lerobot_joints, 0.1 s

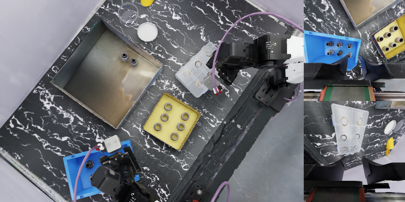R joints 33 71 59 -56 4 -56, 238 -196 150, 34 14 -93, 94 -4 34, 57. L joints 4 76 61 -45 18 28, 303 288 157, 50 -29 -82, -49 -87 1, 44. Camera 274 166 1027, 8 -11 -99, -80 -59 0
{"right_j1.pos": 33.4, "right_j2.pos": 71.0, "right_j3.pos": 58.5, "right_j4.pos": -56.1, "right_j5.pos": 3.6, "right_j6.pos": -55.9, "right_grip.pos": 61, "left_j1.pos": 3.9, "left_j2.pos": 75.7, "left_j3.pos": 61.5, "left_j4.pos": -45.5, "left_j5.pos": 18.2, "left_j6.pos": 28.1, "left_grip.pos": 48}

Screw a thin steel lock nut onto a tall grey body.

{"right_j1.pos": 31.0, "right_j2.pos": 77.6, "right_j3.pos": 58.3, "right_j4.pos": -67.0, "right_j5.pos": 0.2, "right_j6.pos": -87.3, "right_grip.pos": 60, "left_j1.pos": 14.4, "left_j2.pos": 90.1, "left_j3.pos": 68.0, "left_j4.pos": -40.1, "left_j5.pos": 29.3, "left_j6.pos": 47.8, "left_grip.pos": 47}
